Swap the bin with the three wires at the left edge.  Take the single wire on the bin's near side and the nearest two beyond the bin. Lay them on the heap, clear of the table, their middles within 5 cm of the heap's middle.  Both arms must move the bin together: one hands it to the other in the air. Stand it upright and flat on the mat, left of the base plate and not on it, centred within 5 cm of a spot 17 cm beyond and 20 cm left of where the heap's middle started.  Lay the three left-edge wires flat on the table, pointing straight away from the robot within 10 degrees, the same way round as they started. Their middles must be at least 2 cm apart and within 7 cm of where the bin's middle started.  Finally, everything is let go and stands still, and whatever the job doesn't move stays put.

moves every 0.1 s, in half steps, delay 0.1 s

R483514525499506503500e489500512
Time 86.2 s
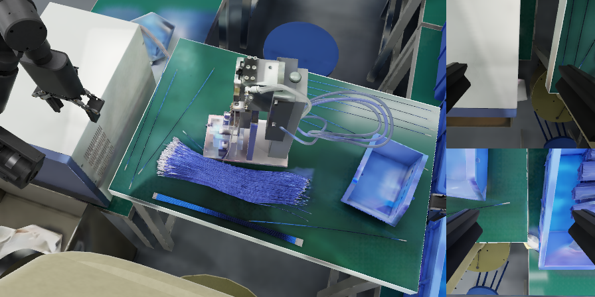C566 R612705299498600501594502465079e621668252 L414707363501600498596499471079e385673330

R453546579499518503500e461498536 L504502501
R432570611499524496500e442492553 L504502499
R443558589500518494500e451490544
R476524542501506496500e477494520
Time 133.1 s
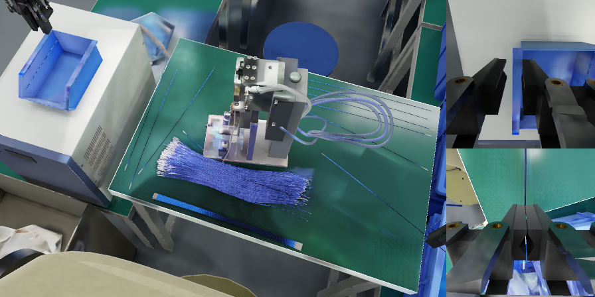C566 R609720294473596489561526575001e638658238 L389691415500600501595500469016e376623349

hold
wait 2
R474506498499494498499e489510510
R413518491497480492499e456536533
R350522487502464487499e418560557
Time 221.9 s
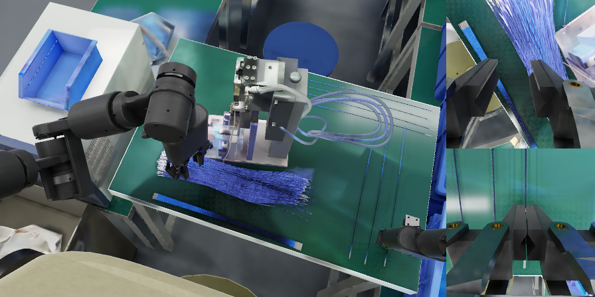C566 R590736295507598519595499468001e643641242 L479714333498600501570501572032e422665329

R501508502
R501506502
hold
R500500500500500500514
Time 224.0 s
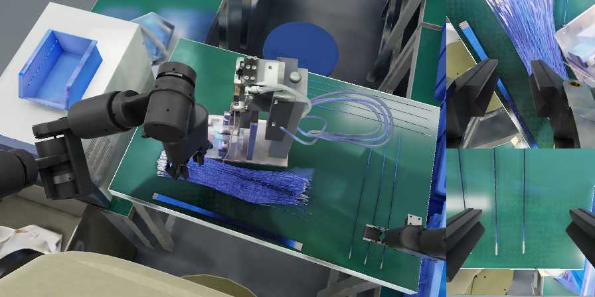C566 R590732295507598519595499468076e644635244 L478714334497600501572501570032e419664332

L439502558500518506500e440474541
L423496574500522506500e423464549
L408488583500526506500e411454549
L396478587499526504500e398444549
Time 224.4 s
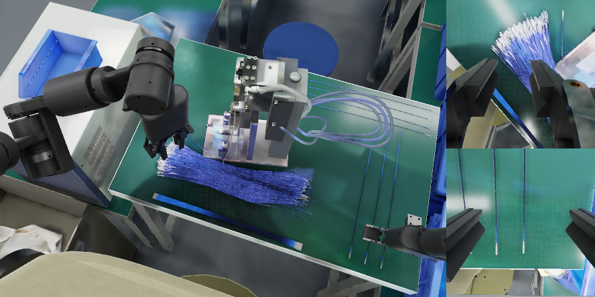C566 R590732295507598519595499468076e644635244 L462713349493600501583505555032e405656340

L390470587499524503500e392434542
L389460585498522501500e389426533
L391450576499522498500e391424521
L394444567501520497500e394424510
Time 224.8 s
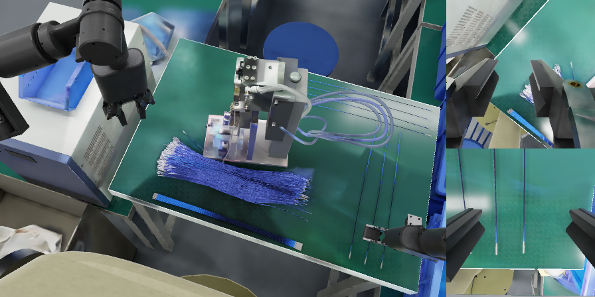C566 R590732295507598519595499468076e644635244 L439705366492600501592507538032e383643346

L403444556501516496500e403428501
L416446547500514494500e415436492
L434454535502512493500e430448487
L451464523503508495500e448460488
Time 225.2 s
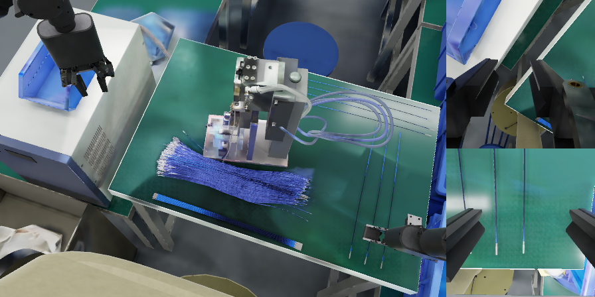C566 R590732295507598519595499468076e644635244 L423695375496600502596503527032e367631347

L470478512e470476493
L489490506e491492497
hold
hold
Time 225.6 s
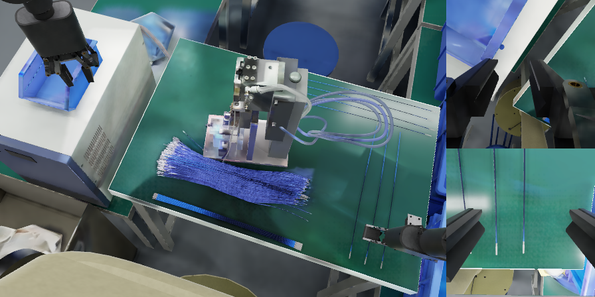C566 R590732295507598519595499468076e644635244 L418691377498600503597501525032e361626345

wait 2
L498500501e497500499
L490502508500506500500e493498498
L480502515500512500500e491496497
L470502523498516501500e486492496
L463502527498520501500e485490494
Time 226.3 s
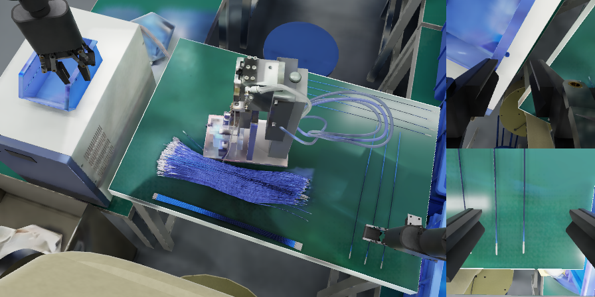C566 R590732295507598519595499468076e644635244 L414692380498600502599502516032e359625345

L456502532498522501500e481488494
L448502534498522501500e480488492
L444500535500524500500e478488491
L442500534500526500500e478486491
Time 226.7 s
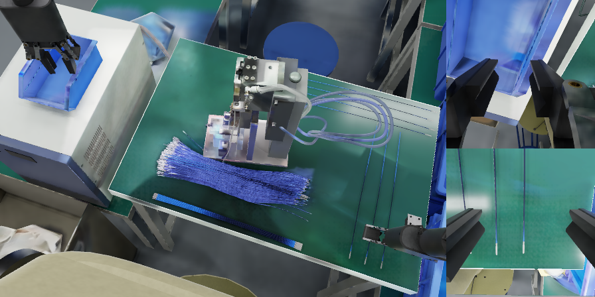C566 R590732295507598519595499468076e644635244 L403692387498600501600502497032e355623343

L439500533498524501500e478486491
L441500530499524498500e480488490
L444498527499522498500e480490490
L448498521500518500500e484490491
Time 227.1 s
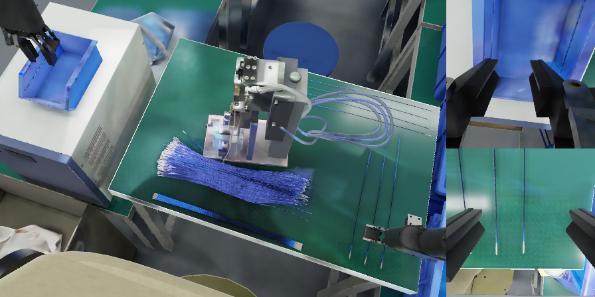C566 R590732295507598519595499468076e644635244 L391692394499600500597501477032e351620341

L458498518500516500500e487490492
L468500513500512500500e489494493
L482500508e492496496
L492500503e495498497
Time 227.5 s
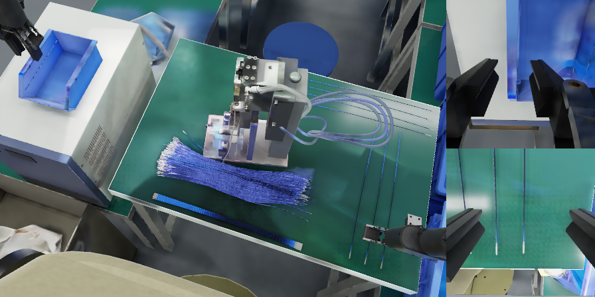C566 R590732295507598519595499468076e644635244 L384692397499600500595501469032e349619340

hold
hold
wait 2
L500522500e495510497
L502564499500504500500e492528496
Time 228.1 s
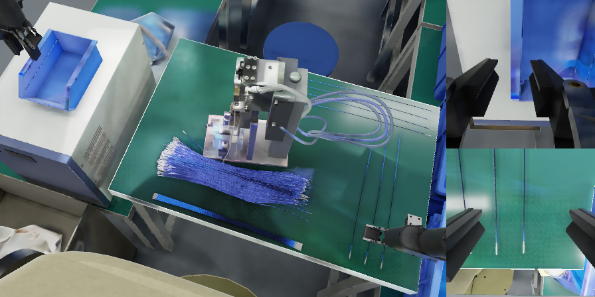C566 R590732295507598519595499468076e644635244 L384693397499600501595501469032e349620340

L501574497e492532494
L499538498e494518496
L498508501
hold
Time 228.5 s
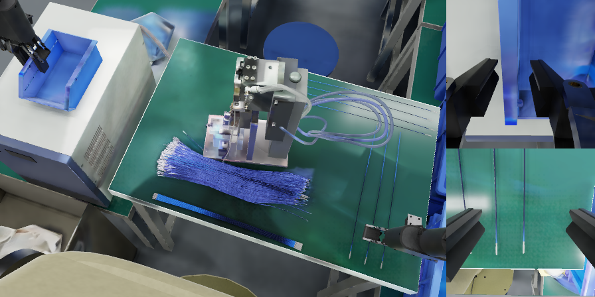C566 R590732295507598519595499468076e644635244 L384703396499600500595501467032e348623340

hold
hold
L500500500500500500468
L500500500500500500468
L502500499500500500479
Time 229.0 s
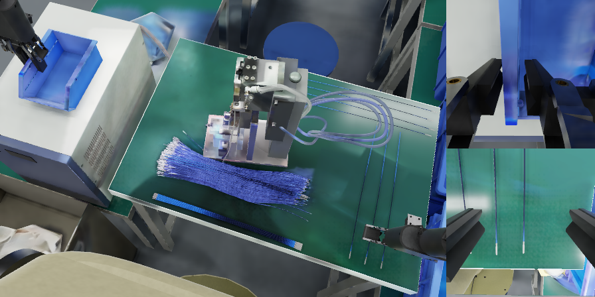C566 R590732295507598519595499468076e644635244 L384703396499600500595501467012e348623340

L500500500500500500489
L500500500500500500489
L500500500500500500489
L500488500
L500476500
L500476500
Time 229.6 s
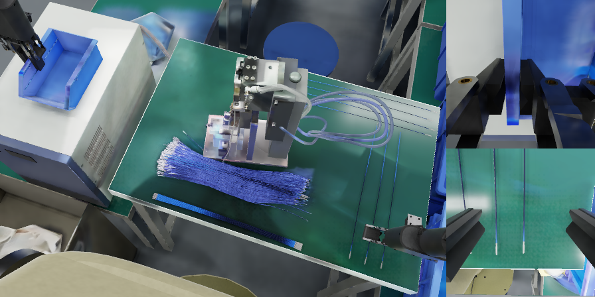C566 R590732295507598519595499468076e644635244 L384701397499600500595501467012e348623340

L500488500e504520501
Le504524499
hold
hold
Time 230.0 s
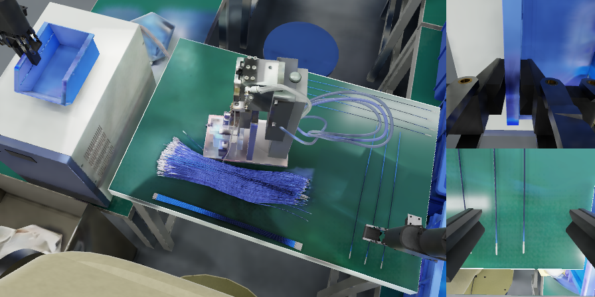C566 R590732295507598519595499468076e644635244 L383698397499600501595502468012e349624340

hold
hold
hold
hold
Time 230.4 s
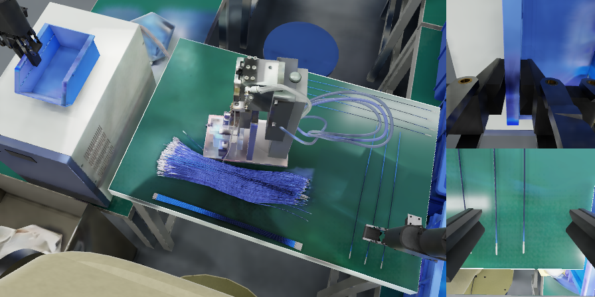C566 R590732295507598519595499468076e644635244 L383699397499600501595501468012e350625340

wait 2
L524498503501500497490e513506506
L585496508501500496490e547516522
L650492507501502491490e591524539
L685486498501502489490e614528540
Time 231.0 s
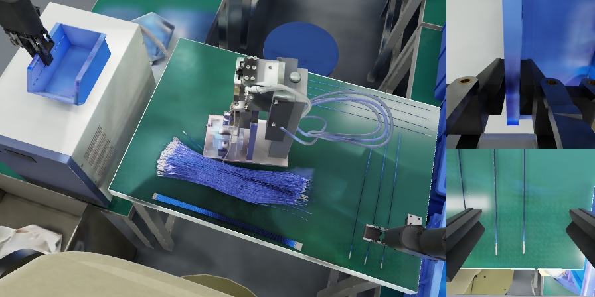C566 R590732295507598519595499468076e644635244 L400699398502600501595498468012e358627343

L670480492501500491490e611522530
L614484489e578512518
L547494495e532504506
L508498499
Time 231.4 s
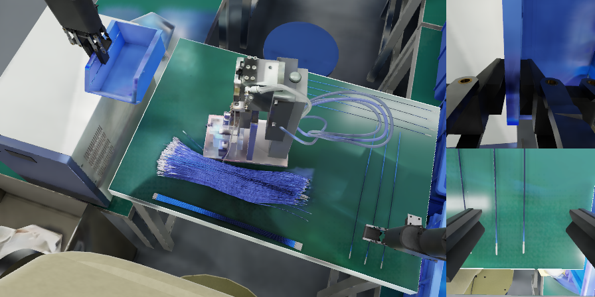C566 R590732295507598519595499468076e644635244 L426696396507600501594494467012e374631348

hold
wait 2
L518514504e518508503
L562550509499494503490e563526504
L609588504497488505490e614544502
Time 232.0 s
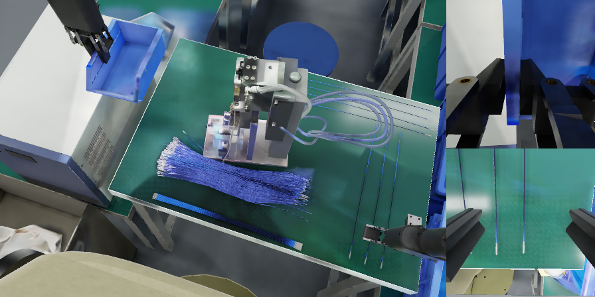C566 R590732295507598519595499468076e644635244 L430699398505600502595496470012e382633348

L629606489498490507490e639550492
L619596477499494509490e629542482
L581562477498498507490e591524482
L534524489e537508492
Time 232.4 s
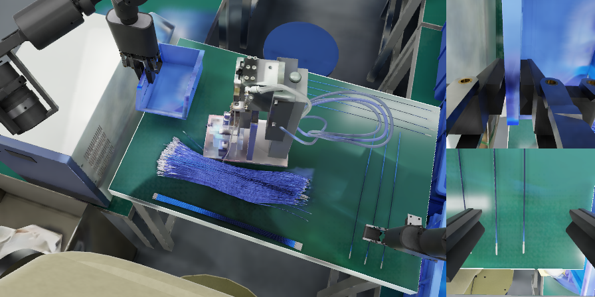C566 R590732295507598519595499468076e644635244 L453719394500600500597500475012e402641347

L506504498
hold
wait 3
L500512500
L500522500
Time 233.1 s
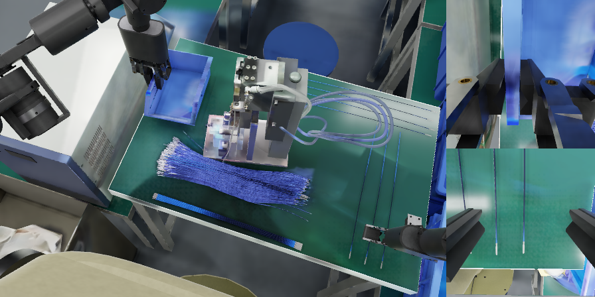C566 R590732295507598519595499468076e644635244 L454719394500600500597500475012e406642346

L500520500
L500516500
L500512500
L500510500
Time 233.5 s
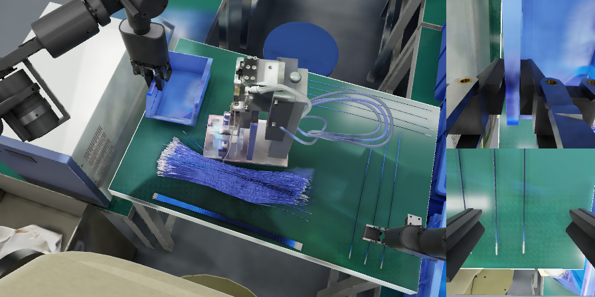C566 R590732295507598519595499468076e644635244 L454722394500600501597500475012e406643346

L500504500
hold
L500500500500500500523
L500502500500500500523
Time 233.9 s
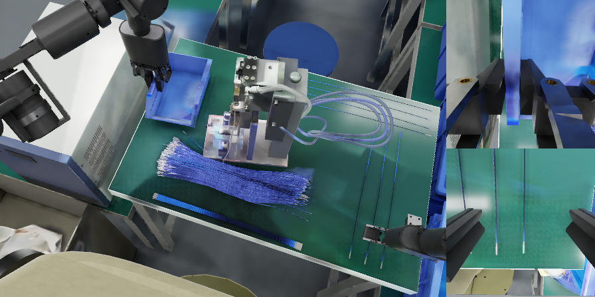C566 R590732295507598519595499468076e644635244 L454723395500600500597500476013e406643345

L500500500500500500521
L500500500500500500505
hold
hold
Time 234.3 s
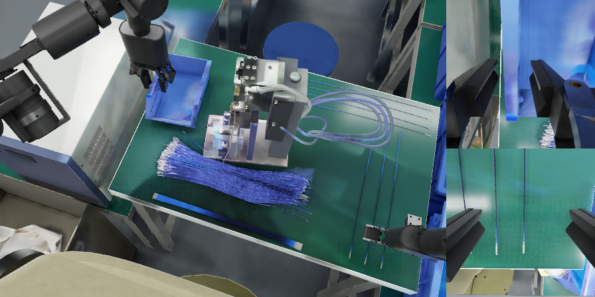C566 R590732295507598519595499468076e644635244 L454723394500600500597500475033e406643346

hold
L500488500
L500476500
L500472500
L501474502e506498498
L500474500500500500540e506500498
L502472499500500500540
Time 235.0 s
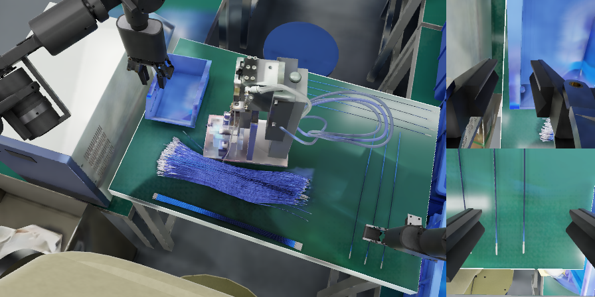C566 R590732295507598519595499468076e644635244 L453718395499600501597501476044e406642346

L502472499500500500534
L500480500500500500514
L500492500
hold
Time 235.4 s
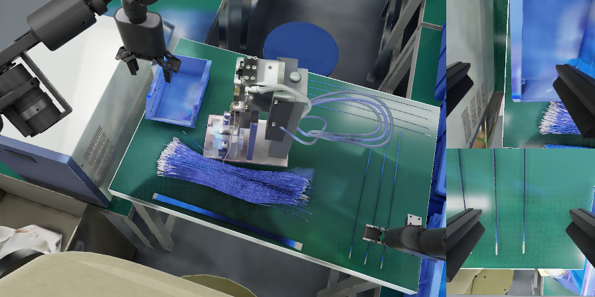C566 R590732295507598519595499468076e644635244 L453714395499600501597501475076e406640346

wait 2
L497496499e492502501
L489482497501500497500e474500504
L478466491503500497500e451498510
L462458481503502497500e432494512
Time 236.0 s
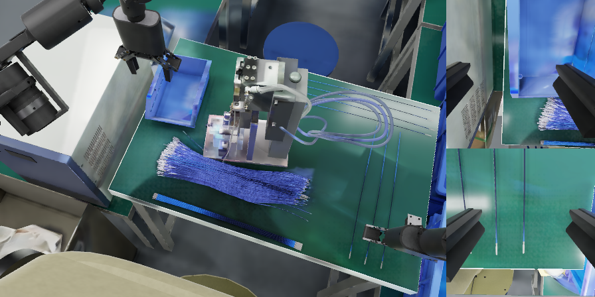C566 R590732295507598519595499468076e644635244 L453711394501600501597500475076e403640347

L454458469502506499500e425490510
L446462459499508503500e426486506
L446468453497508503500e432486504
L452478457499506503500e441490501
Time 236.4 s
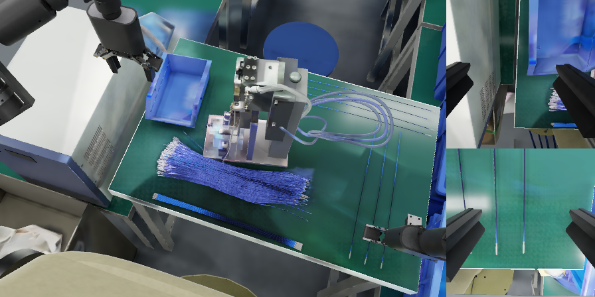C566 R590732295507598519595499468076e644635244 L442701385501600501595500470076e388638349

L467488471499504503500e462494500
L485496488e487496500
hold
hold
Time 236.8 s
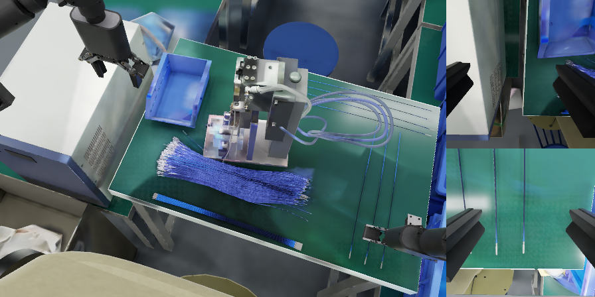C566 R590732295507598519595499468076e644635243 L438699382500600501595500469076e382636349

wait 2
R508490491496502501500e504498494
R524464471488504502500e514494479
R538436449478504505500e522490463
R541418434475502508500e527486453
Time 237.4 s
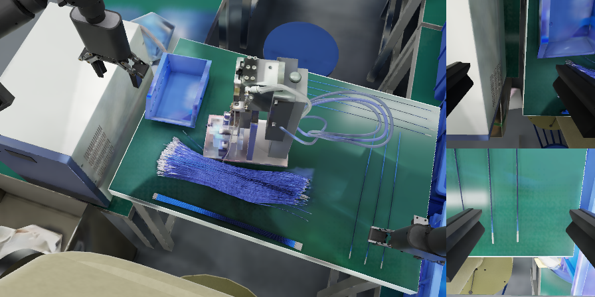C566 R594725290505599510595498467076e646634240 L438699382500600501595500469076e382636349

R535418436478498509500e523484454
R523442454485498507500e515490470
R508476480495500504500e506496487
R501496497
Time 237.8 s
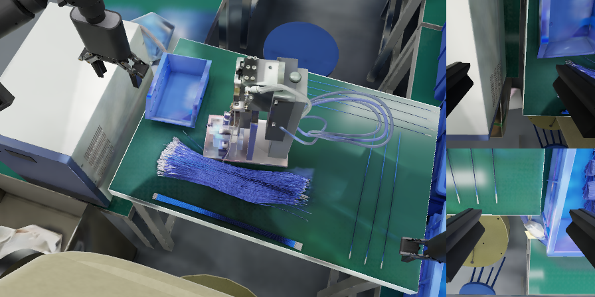C566 R599712281500600500595500468076e649632234 L438699382500600501595500469076e382636349

hold
hold
hold
hold
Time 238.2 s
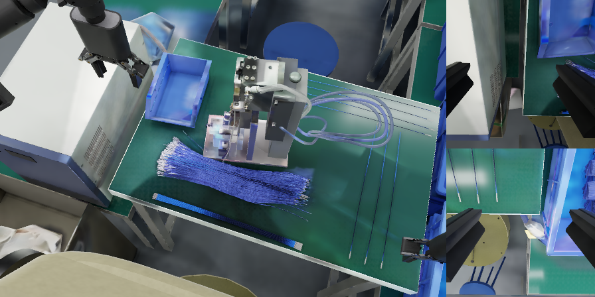C566 R599712281500600500595500469076e649632234 L438699382500600501595500469076e382636349

hold
hold
hold
hold
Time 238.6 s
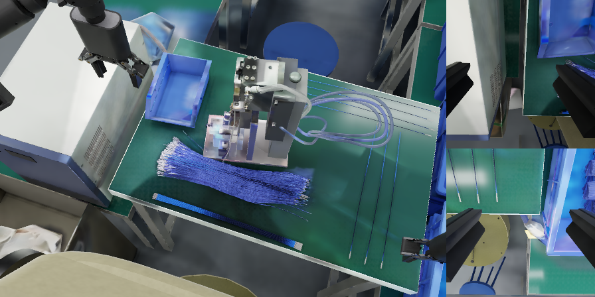C566 R599712281500600500595500469076e649632234 L438699382500600501595500469076e382636349

hold
hold
hold
hold
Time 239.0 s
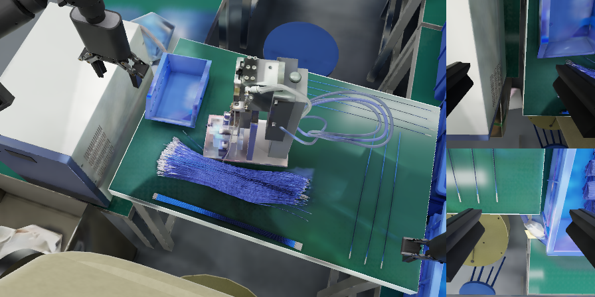C566 R599712281500600500595500469076e649632234 L438699382500600501595500469076e382636349

hold
hold
hold
hold
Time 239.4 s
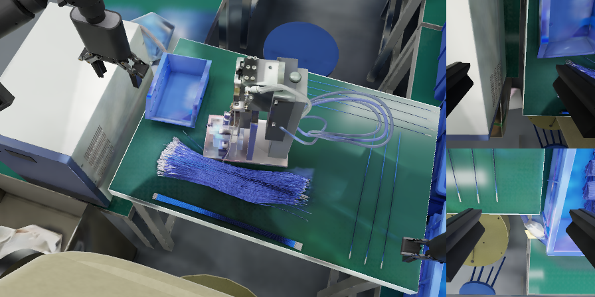C566 R599712281500600500595500469076e649632234 L438699382500600501595500469076e382636349

done
